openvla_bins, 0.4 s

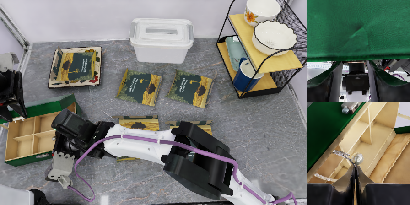R -306 102 661, -80 24 56, -60 -42 -68, 3. L -370 31 555, 2 48 88, 97 -21 10, 34. Camera 707, -1 -49 -87

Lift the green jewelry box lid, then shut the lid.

128 128 128 129 128 128 0 128 128 128 128 128 128 0
